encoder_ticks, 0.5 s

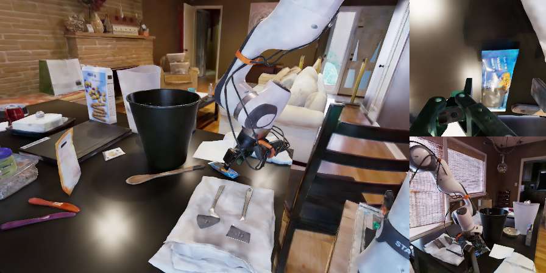R joints -10 19 2 -138 95 179 -90, 482 -142 48, 37 -2 -93, 21 98 6, 73. Camera 157 500 479, 53 -74 -41, -80 -60 4
1938,2270,2074,473,3134,4085,1028,73

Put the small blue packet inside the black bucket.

1934,2332,2073,518,3123,4079,1041,72
